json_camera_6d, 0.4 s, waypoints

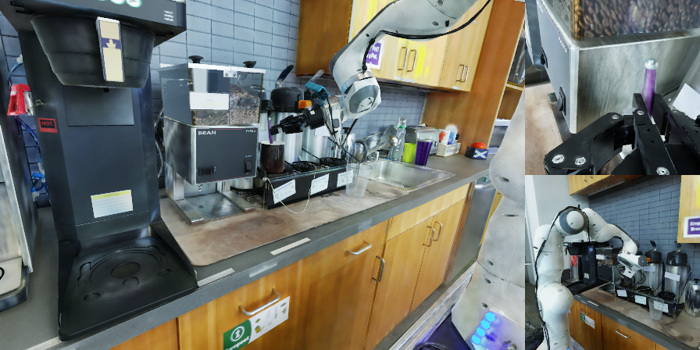R 35 -144 848, -95 31 2, -12 -42 90, 14. Camera 350, 4 -96 -28
{"arm": {"position": [0.035, -0.144, 0.848], "rotation": [-0.288, -0.852, -0.437, -0.122, -0.420, 0.899], "gripper": 0.014}}

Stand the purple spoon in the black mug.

{"arm": {"position": [0.035, -0.144, 0.846], "rotation": [-0.287, -0.852, -0.437, -0.120, -0.421, 0.899], "gripper": 0.000}}
